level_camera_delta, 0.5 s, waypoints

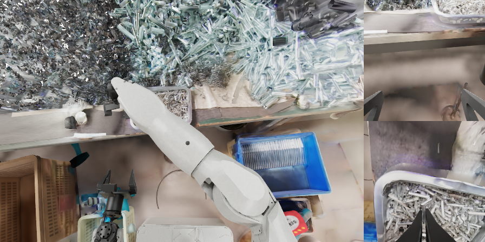R -187 733 253, 0 100 1, -23 -1 97, 4. L -250 785 15, 0 36 93, 100 1 -1, 89. Camera 792, -1 96 28, 100 1 0

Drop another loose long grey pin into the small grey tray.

R659503378518474527496 L500500500
